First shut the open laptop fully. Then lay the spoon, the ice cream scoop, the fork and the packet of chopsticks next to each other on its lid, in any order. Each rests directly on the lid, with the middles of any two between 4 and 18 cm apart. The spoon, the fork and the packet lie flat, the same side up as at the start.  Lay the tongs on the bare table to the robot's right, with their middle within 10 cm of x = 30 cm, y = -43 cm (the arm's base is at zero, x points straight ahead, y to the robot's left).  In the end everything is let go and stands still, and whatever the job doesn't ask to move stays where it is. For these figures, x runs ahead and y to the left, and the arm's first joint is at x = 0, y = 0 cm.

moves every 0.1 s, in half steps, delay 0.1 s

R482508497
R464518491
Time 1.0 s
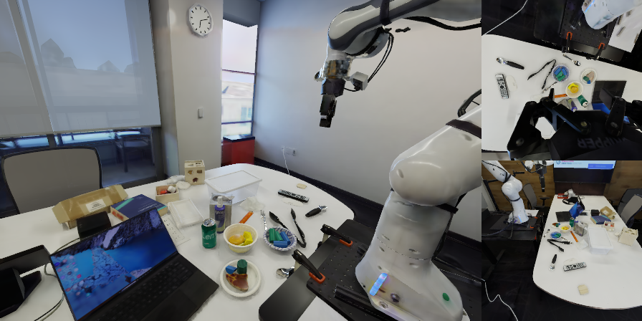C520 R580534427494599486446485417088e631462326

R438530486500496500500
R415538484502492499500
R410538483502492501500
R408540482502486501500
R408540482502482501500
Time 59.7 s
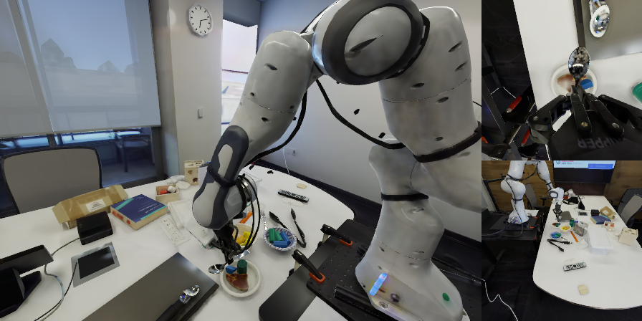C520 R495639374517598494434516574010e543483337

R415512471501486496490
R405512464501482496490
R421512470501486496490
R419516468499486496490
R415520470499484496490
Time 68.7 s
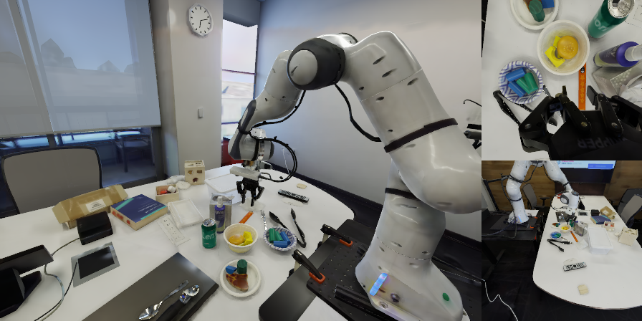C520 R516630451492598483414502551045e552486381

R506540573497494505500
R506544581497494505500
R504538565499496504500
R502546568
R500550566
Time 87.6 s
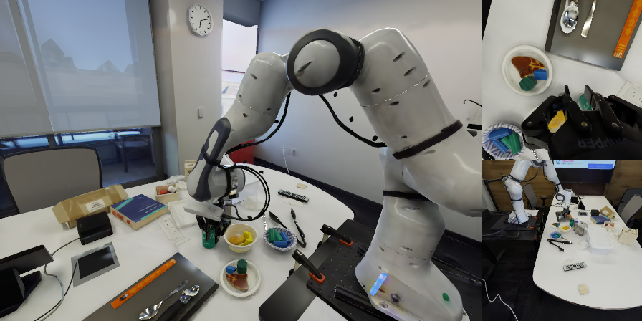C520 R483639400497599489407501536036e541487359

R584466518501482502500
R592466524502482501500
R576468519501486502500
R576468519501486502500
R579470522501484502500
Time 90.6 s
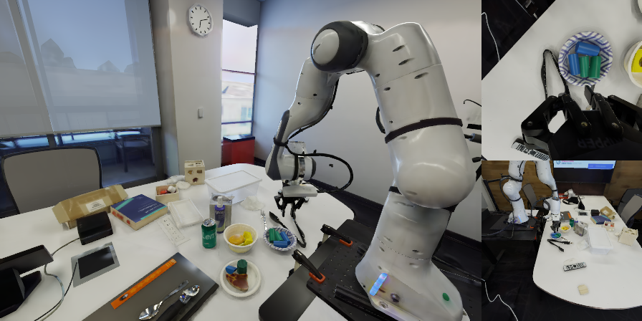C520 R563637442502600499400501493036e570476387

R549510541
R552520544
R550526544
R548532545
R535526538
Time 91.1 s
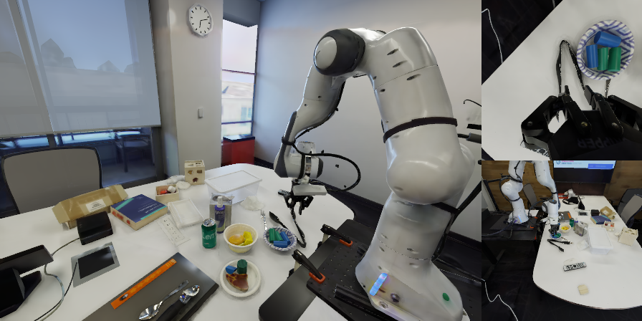C520 R575640449501600499400501493036e575478394

R528528534
R518528528
R515528525
R513528523
R510524522
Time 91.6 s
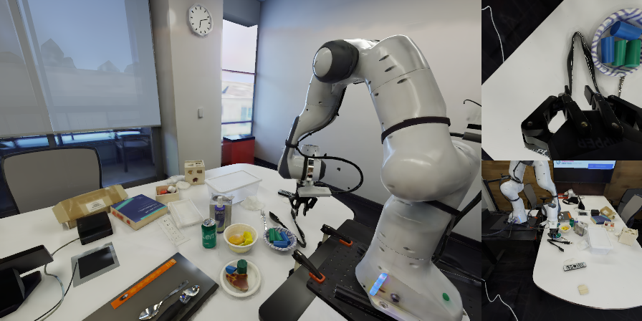C520 R581644452501600499400501493036e578482399

R505522519
R502522516
R500522515
R499522513
R499518513
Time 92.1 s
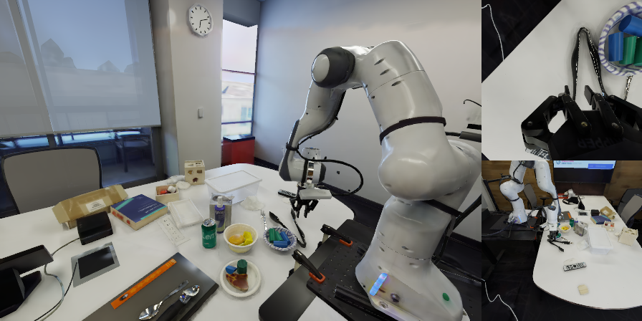C520 R583648454501600499400501493036e579485403

R497514511
R496508509
R496504509
R496502509
R496500509
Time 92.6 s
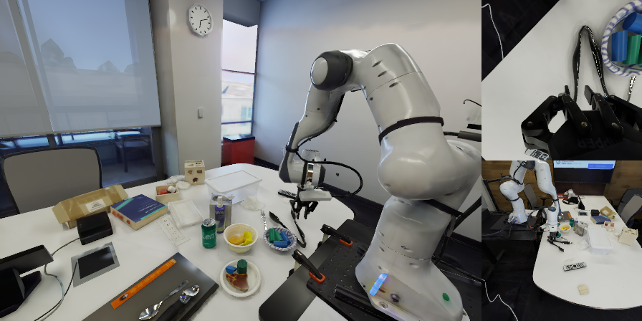C520 R583650454501600499400501493036e579486404

R496500507
R497502505
hold
hold
hold
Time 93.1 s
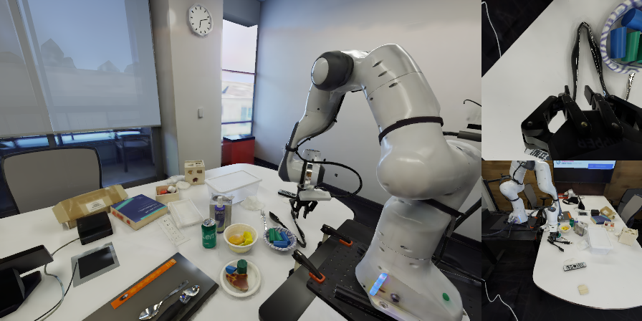C520 R582650455500600500400500493036e580487405

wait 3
R500518500
R498538499500502500500
R498552499
R498558501
R501552502499502498500
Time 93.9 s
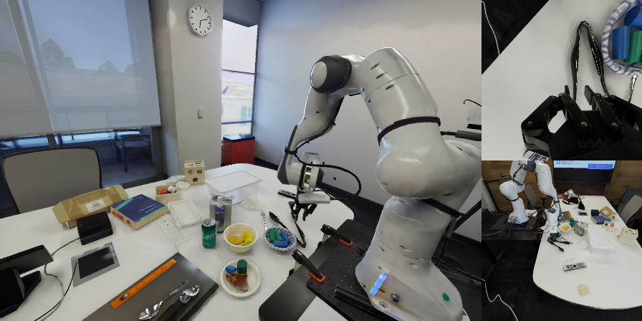C520 R582655455500600500400500494036e580490407

R500544506
R500534506
R498528507
R499522504
R501520504
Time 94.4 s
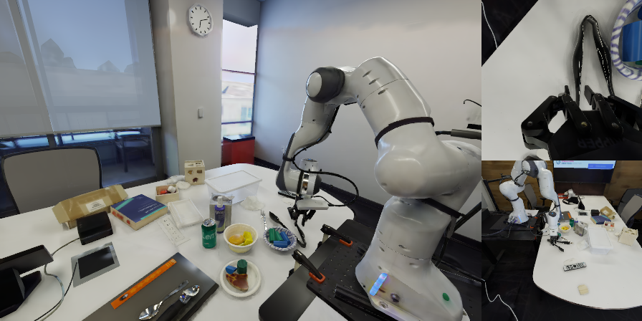C520 R582662455500600499400500495036e579496412

R501520504
R501516502
R501514502
R501510502
R501506502
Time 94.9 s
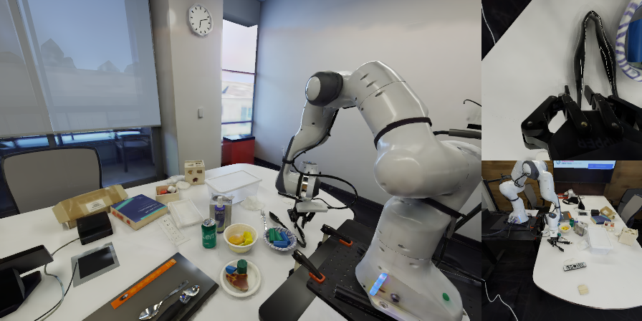C520 R582664455500600499400500495036e580499413

hold
hold
hold
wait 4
R500500500500500500464
R500500500500500500464
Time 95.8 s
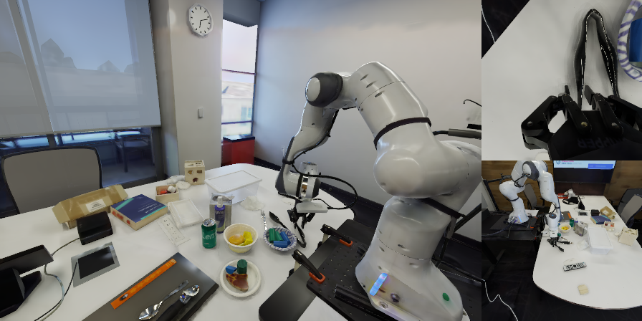C520 R582665455500600500400500495035e580499414

R500500500500500500467
R500500500500500500477
R500500500500500500488
R500500500500500500491
R500500500500500500491
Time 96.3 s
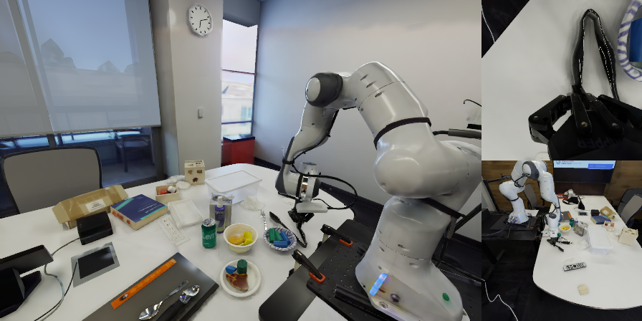C520 R582665455500600500400500495009e581499414

R500500500500500500491
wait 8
R511484503
R525466508
R549452513500506500491
R569438518500512500491
R575434515499514502491
R577436510497520503491
R578440505495526504491
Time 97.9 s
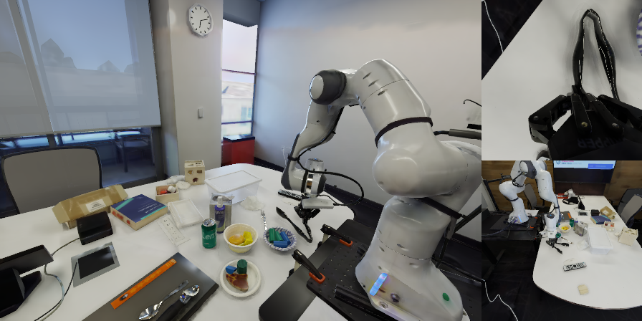C520 R594659461502600503400502502009e585496413

R580444505493530504491
R553456498493524504491
R552464502495528505491
R556472507495532505491
R568476514495536505491
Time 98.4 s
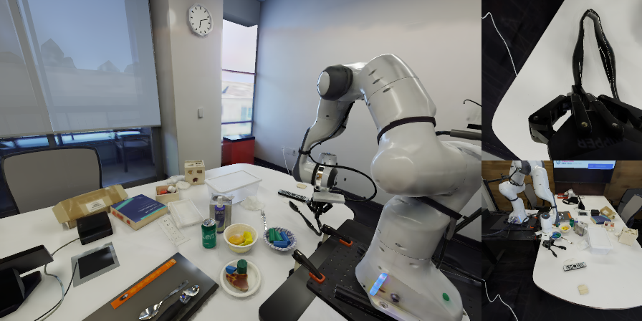C520 R608654464502600502401502517009e590493412

R553480512495528505491
R555490518495528505491
R557502519497532505491
R562512522497534503491
R562526520495530504491
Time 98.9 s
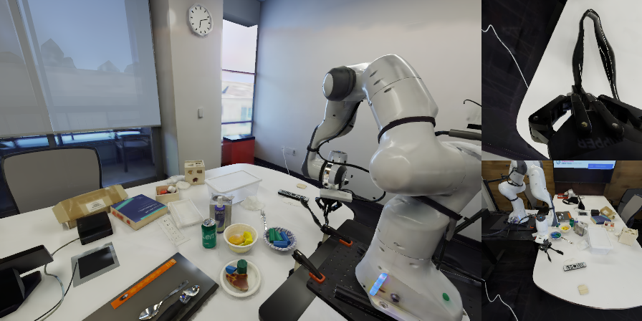C520 R621653468501600502406501534009e595494414

R555534518495524504491
R544536517495520504491
R531530514497516503491
R518528512497510503491
R508524508497508503491
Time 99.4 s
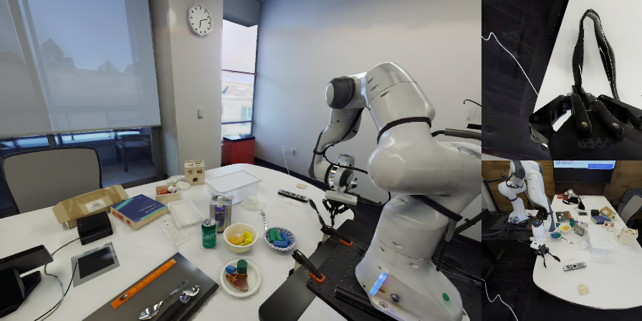C520 R631658470501600501410501543009e600499417

R502522508497506503491
R500520506497504503491
R500518506497504503491
R499512504497504505491
R499512504497504505491
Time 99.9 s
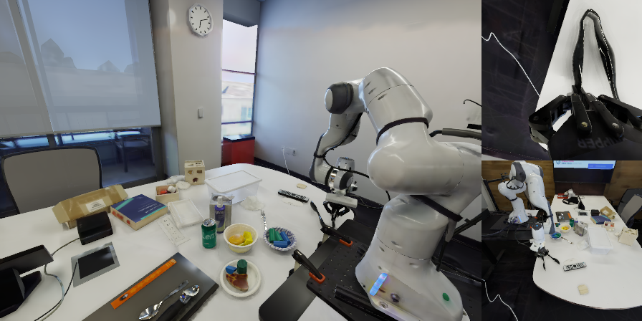C520 R633663471502600501410501544009e601503419

R497514503497504505491
R495510504
R494506502
R492502502
R492498502
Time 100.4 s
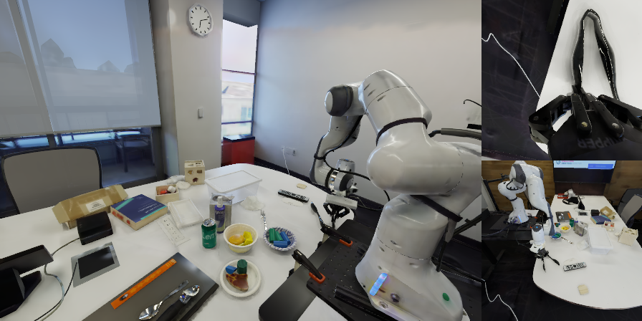C520 R633665471501600501411501545009e601505420

R492498502
R494498500
R494498500499502502516
R496498499499502502516
R498498499498502501516
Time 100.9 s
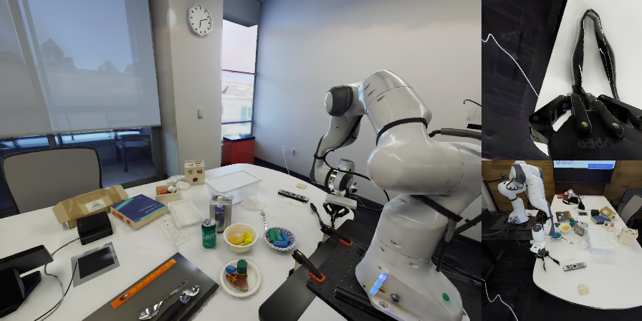C520 R632665471500600500411500545018e602505420

R499498498498502501506
hold
hold
R504498499
R504498499
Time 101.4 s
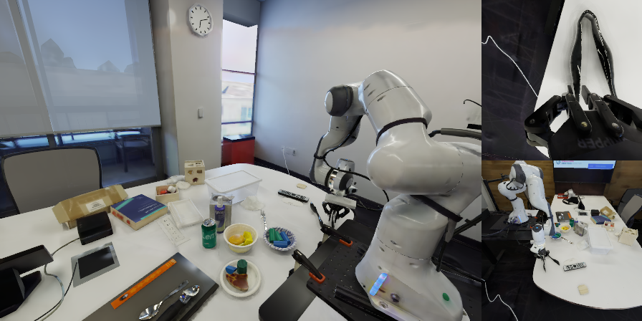C520 R632665471499600500411500546025e602505420

hold
hold
hold
hold
hold
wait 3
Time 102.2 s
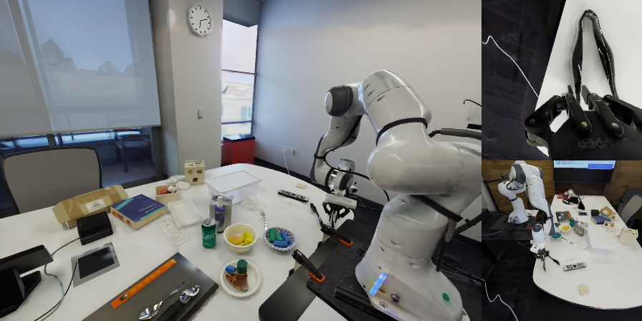C520 R632665471500600500411500546025e601505420

hold
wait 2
R499480498
R498462499
R487424497
R476390494
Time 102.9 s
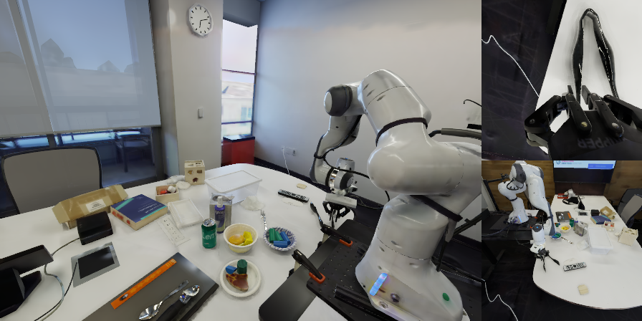C520 R633662472501600499411501546025e599502418

R442372487501496502500
R413368478501492504500
R394396471501488504509
R390426468501484502509
R395452467498482501508
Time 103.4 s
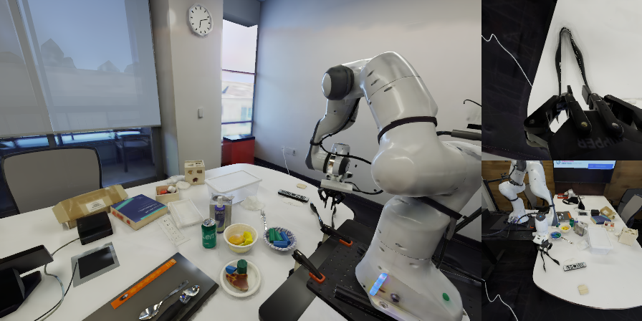C520 R619643473500600500409500540034e591490410

R432472473498488501500
R438480478500488500500
R435482483500486500500
R423482486501484502500
R437482490502486501500
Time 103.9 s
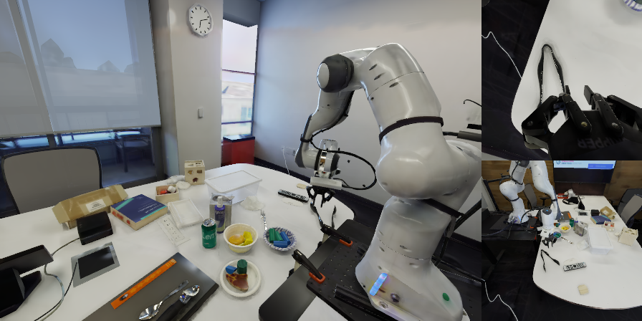C520 R605641470501600499405501531034e584485405

R429482491502486501500
R423482490502486501500
R412482491502484501500
R431484492502488501500
R427484491501486502500
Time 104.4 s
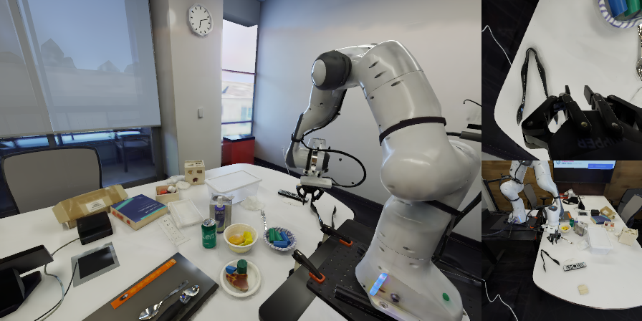C520 R590640470501600499403501523034e578484402

R423484492501484502500
R411482493501482502500
R430482494501488504500
R425484498501488504500
R419486500501486504500
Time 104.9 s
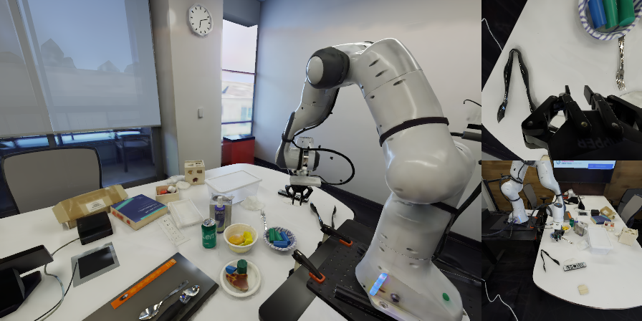C520 R577638468502600499401502514034e573484398

R409486500501482504500
R426488502501486504500
R421494501501486502500
R419500501501486502500
R407506503501484502500
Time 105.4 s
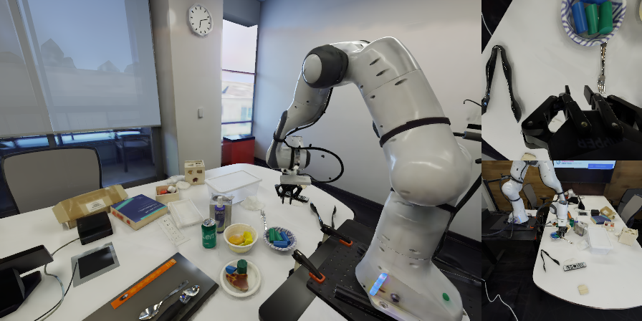C520 R563637468501600500400501504034e568484396

R428508503501488502500
R428524503501490502500
R433536504500492500500
R433542506500492500500
R450536508
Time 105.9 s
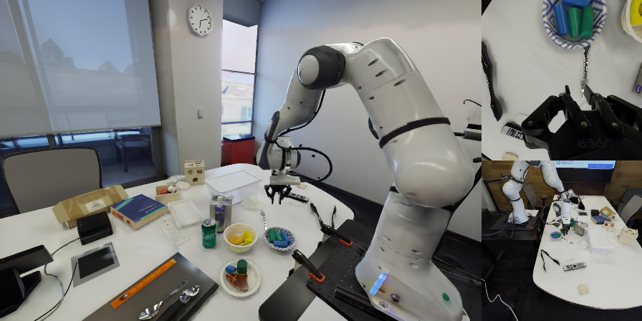C520 R550639467500600500400500497034e564486394

R458538507
R467538509
R469538509
R469536509
R471532508
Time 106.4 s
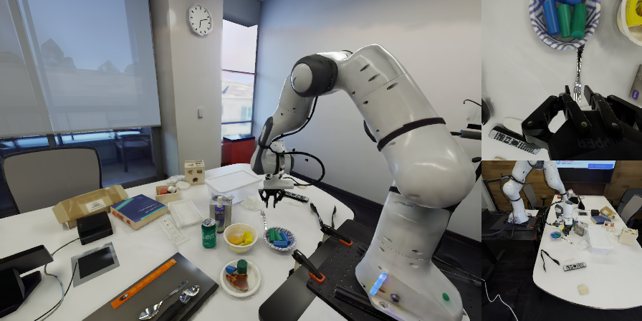C520 R545644466501600499400501496034e560490396

R475530509
R478528510
R482528511
R482530511
R484528511
